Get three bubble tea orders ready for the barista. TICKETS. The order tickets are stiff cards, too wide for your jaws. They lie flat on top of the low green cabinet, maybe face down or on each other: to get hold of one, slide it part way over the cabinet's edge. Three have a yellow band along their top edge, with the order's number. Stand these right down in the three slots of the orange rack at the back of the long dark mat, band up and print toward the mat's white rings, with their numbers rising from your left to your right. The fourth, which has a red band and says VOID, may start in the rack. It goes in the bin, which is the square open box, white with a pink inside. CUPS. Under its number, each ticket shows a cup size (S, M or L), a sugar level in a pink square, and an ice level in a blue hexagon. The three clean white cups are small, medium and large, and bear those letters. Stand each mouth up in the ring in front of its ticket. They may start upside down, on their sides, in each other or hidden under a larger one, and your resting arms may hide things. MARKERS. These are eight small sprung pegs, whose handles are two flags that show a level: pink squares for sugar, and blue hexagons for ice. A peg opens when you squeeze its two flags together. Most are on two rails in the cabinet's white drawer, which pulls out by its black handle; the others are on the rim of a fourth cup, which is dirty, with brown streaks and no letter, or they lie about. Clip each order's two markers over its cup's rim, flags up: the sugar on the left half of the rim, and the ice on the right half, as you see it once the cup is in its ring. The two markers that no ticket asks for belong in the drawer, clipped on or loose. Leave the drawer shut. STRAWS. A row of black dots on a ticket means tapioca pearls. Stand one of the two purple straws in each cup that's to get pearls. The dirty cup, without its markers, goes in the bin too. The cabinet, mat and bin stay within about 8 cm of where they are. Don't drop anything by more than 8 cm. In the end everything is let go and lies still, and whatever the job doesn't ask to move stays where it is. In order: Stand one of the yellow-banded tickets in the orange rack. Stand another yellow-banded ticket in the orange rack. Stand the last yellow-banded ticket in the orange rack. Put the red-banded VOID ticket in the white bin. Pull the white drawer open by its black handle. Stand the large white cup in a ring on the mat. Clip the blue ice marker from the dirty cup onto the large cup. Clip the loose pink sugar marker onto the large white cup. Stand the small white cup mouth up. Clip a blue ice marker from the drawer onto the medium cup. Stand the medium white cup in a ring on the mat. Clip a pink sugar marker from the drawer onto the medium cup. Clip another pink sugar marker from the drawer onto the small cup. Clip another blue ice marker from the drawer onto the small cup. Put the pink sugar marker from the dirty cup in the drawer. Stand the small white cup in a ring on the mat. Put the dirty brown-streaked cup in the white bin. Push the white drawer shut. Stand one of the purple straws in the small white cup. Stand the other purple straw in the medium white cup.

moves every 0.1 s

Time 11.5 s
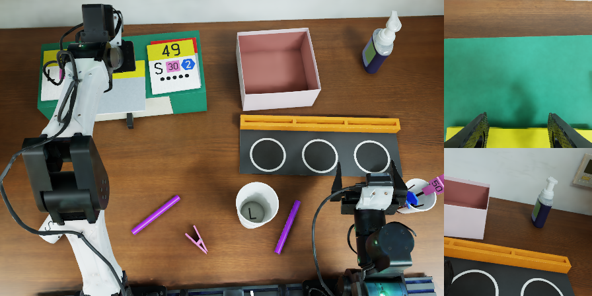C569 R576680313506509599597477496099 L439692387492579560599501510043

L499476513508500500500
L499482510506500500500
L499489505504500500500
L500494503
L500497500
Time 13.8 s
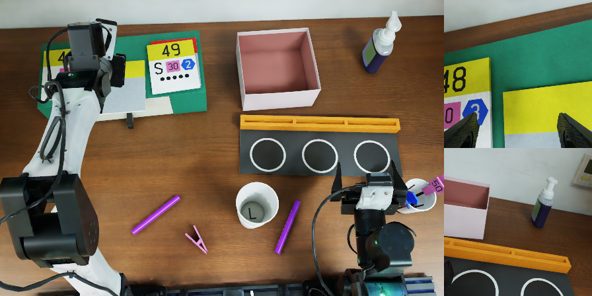C569 R576680313506509599597477496099 L433681373481569570597525501056

L476500465498502521500
L477500462499503522500
L479503466498502519500
L481503464498502521500
L482505461499502523500
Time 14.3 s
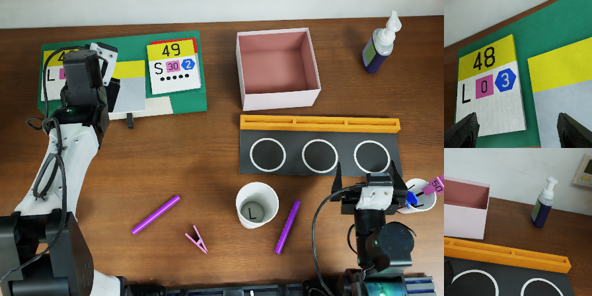C569 R576680313506509599597477496099 L429680361471560574588546497056

L485507467497501519500
L489507468497502521500
L492507467498503523500
L496512461497503526500
L501511464497504527500
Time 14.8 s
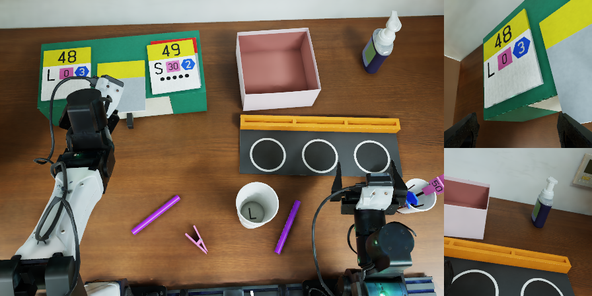C569 R576680313506509599597477496099 L427681348460548578573568495056

L506511469497504528500
L508513472496503529500
L511514477495503529500
L512515481495502529500
L514516488495501529500
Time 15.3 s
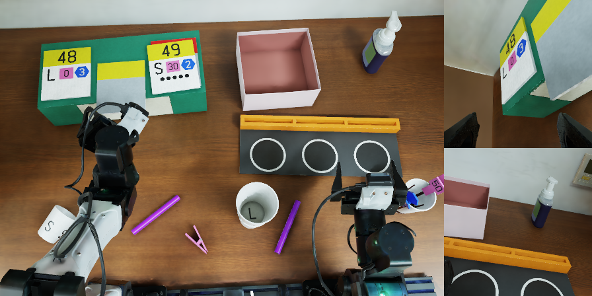C569 R576680313506509599597477496099 L435682341455528585547588495056

L516520492494501529500
L516529497491500529500
L514531499490499528500
L509528500490498523500
L506526500490498519500
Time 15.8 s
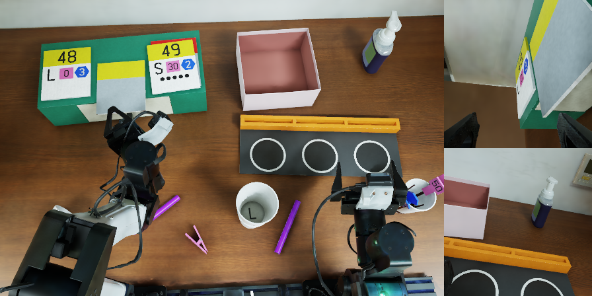C569 R576680313506509599597477496099 L443686343453513588520598496056

L504523501492498516500
L504522501493499513500
L503521501493499511500
L503518502494499510500
L504516502495499509500
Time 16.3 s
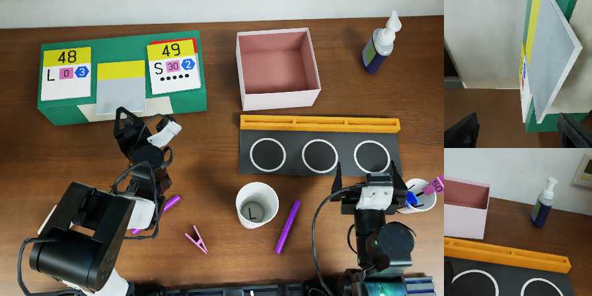C569 R576680313506509599597477496099 L446690344453509588507600494056

L504516503495499508500
L504514504496499507500
L503511504496498505500
L502509504497498504500
L500506503498498502500
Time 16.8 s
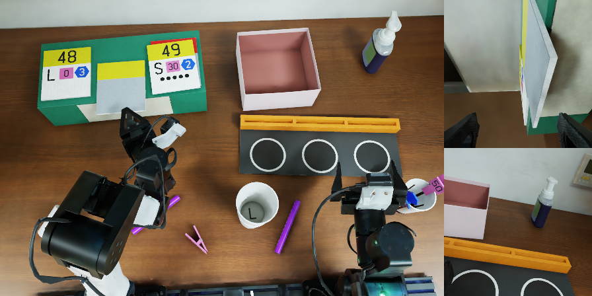C569 R576680313506509599597477496099 L447692345453508588502600492056

L499508502498498502500
L499507501498498502500
L499508501498498501500
L500506501
L500503501
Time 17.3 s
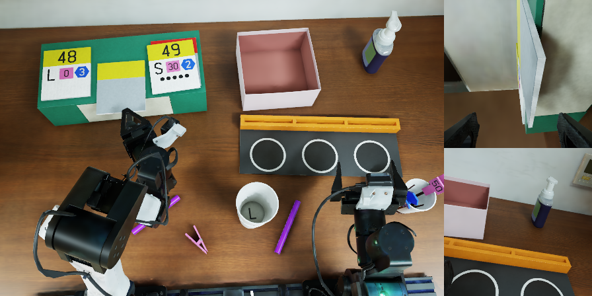C569 R576680313506509599597477496099 L447694345452508587500600491056

hold
hold
hold
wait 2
L497501506
L494502511
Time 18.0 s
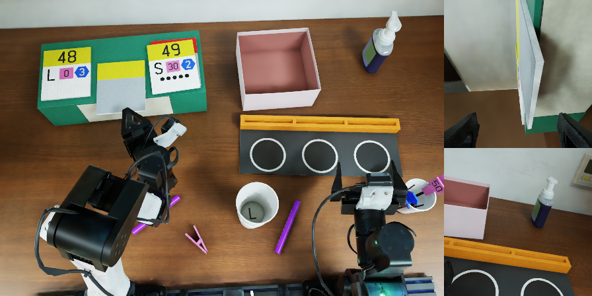C569 R576680313506509599597477496099 L447694346451508587500600491056

L492502516
L489502516
L489503515
L493503510
L495503509
